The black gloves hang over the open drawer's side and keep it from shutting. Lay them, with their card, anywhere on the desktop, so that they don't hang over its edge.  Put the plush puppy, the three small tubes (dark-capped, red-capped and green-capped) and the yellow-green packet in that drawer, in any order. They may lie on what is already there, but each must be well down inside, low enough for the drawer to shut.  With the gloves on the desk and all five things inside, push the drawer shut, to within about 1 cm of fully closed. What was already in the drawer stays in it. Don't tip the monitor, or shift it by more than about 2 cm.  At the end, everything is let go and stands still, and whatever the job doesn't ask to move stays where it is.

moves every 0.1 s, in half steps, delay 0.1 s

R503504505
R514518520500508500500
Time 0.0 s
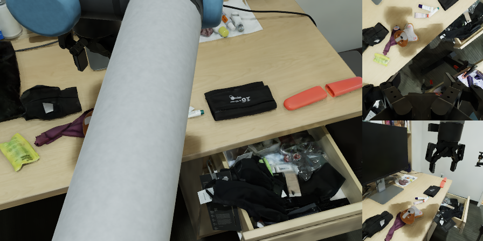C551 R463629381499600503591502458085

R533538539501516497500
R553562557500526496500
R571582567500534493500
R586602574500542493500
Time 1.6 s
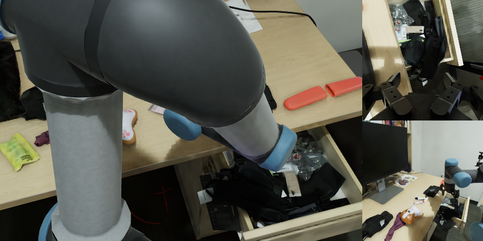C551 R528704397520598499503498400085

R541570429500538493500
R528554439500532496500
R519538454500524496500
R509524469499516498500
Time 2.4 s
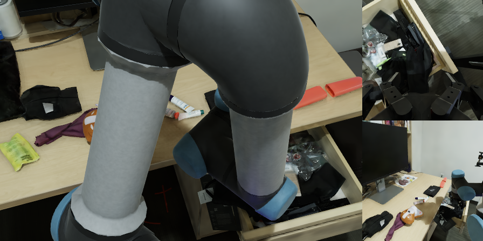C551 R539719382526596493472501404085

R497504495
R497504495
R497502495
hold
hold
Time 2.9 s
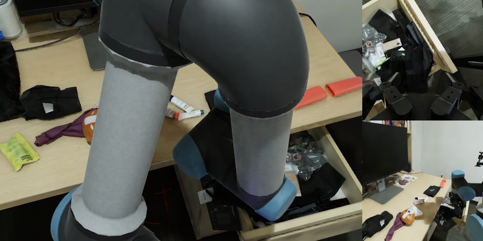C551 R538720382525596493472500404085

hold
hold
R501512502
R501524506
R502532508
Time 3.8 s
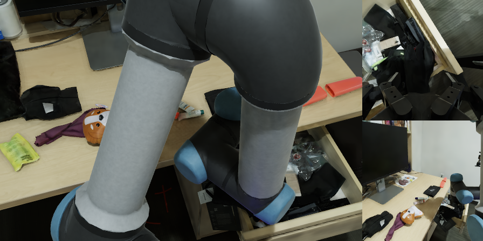C551 R538726383525597492471500404085

R502528511
R501524509
R500524507
R500522504
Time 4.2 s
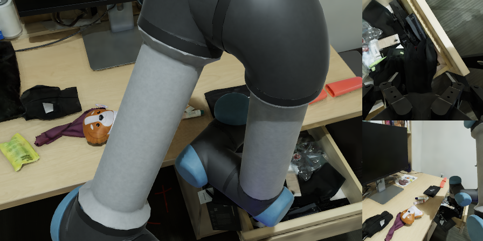C551 R539731384525597492471500404085

R500520504
R500518504
R500518504
R500516504
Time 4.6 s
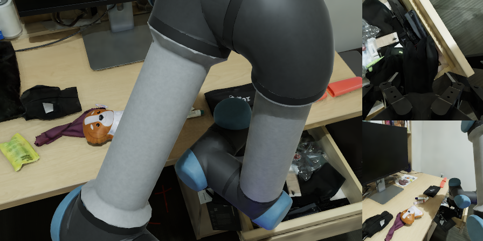C551 R539735384525597492471500404085

R500514504
R500512504
R499510503
R499510503
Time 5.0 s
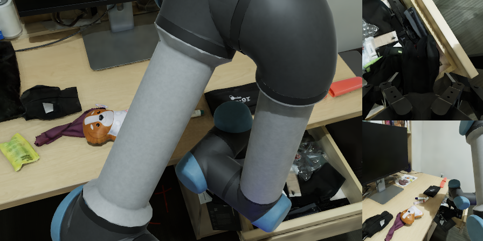C551 R539738384525597492471500404085

R500508504
R500508504
R499508503
R499508503
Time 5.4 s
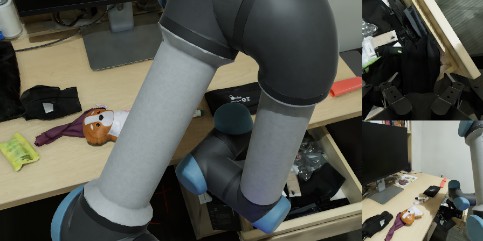C551 R539739384525597492471500404085

R499506503
R499506503
R499506503
R499506503
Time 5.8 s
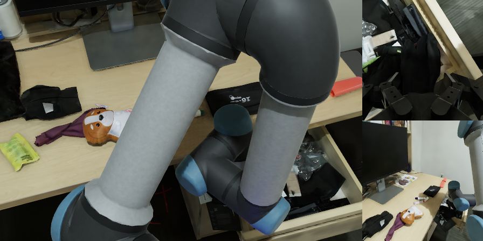C551 R539740384525597492471500404085

R500506504
R500506504
R500506504
R499506503
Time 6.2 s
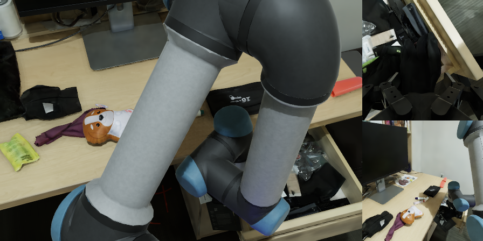C551 R539741384525597492471500404085

R498506504
R498506504
R500502504
R500502504
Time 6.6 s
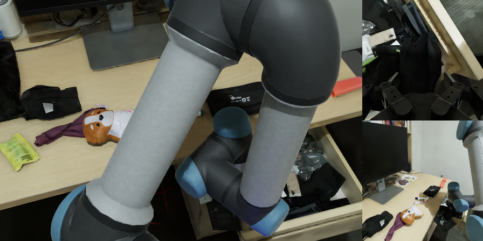C551 R539742384525597492471500404085

hold
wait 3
R500500500500500500460
R500498500500500500460
R500498500500500500460
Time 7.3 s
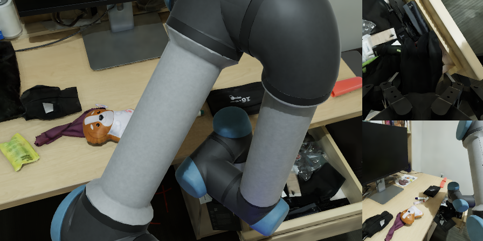C551 R539742385525596493471500404076

R500498500500500500460
R500500500500500500460
R500498500500500500460
R496488498500500500460
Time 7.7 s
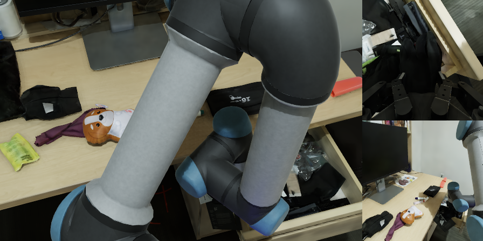C551 R539742385525596493471500404057

R494476494500500500460
R487452487
R482436483
R469424456
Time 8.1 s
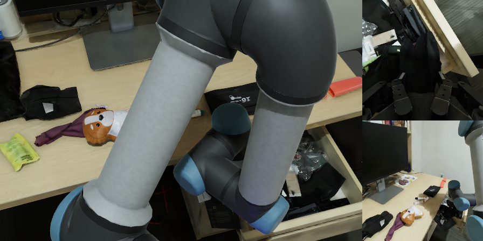C551 R537737383525597492471500404057

R459424431
R453426409
R454430408
R465416426
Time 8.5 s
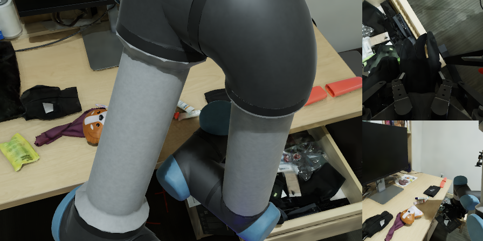C551 R530723371525596493472500404057

R474400441
R492382472
R500378488
R504376511502500503490
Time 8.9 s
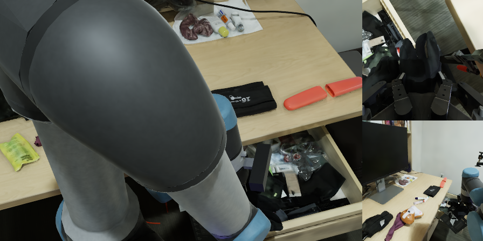C551 R526705362525597492472500404057

R504376519502500508490
R496390547504498514490
R490400569503498517490
R481420593504496519490
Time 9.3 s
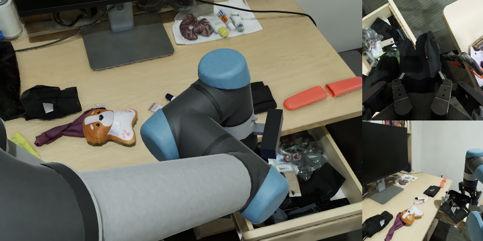C551 R525684367519598494472499404057

R481428600505496520490
R477436605505496520490
R477434605503496521490
R475434606503496521490
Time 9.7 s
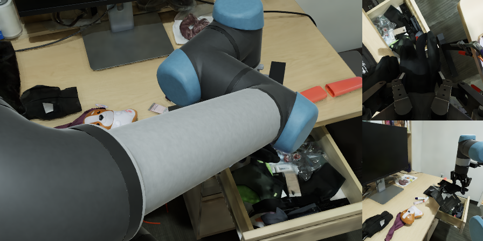C551 R521670385507600497475498403057

R475436606503496521490
R475436606503498521490
R476436603502498520490
R485458568503498512490
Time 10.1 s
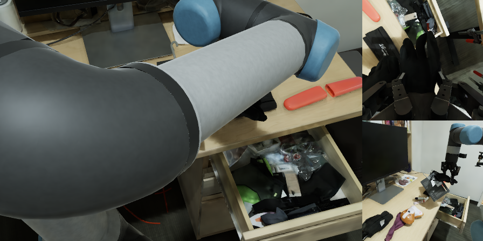C551 R517659404494600499477497403057

R494482529
hold
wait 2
R506502510
R521504539500500504490
